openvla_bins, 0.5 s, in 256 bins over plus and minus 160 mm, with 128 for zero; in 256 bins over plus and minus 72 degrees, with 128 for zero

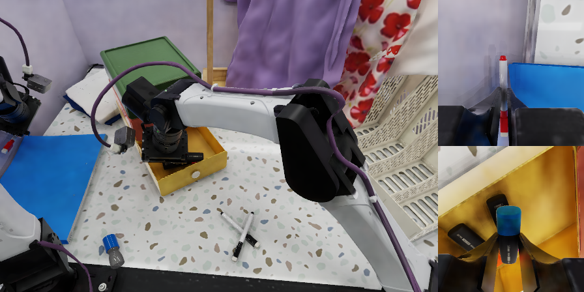R -108 28 676, -25 38 89, -7 -92 38, 26. L -535 -41 704, -42 9 90, 86 36 37, 8. Camera 568, 2 -66 -75

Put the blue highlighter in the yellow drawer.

128 128 128 128 128 128 115 128 128 128 128 128 128 0
